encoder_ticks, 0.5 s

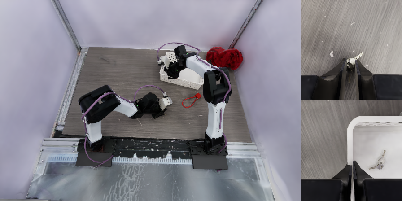R joints 19 123 96 -40 -25 -51, 443 -100 68, 20 52 -83, 96 -26 7, 3. L joints -56 106 40 30 13 9, 212 -59 19, 26 -78 -57, -95 -32 1, 15. Camera -192 26 909, 48 -1 -88, 2 -100 2
2267,3444,3143,1596,1767,1464,3,1416,3249,2501,2385,2193,2152,15

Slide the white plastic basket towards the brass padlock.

2379,3466,3169,1641,1821,1581,0,1417,3159,2538,2243,2193,2151,7
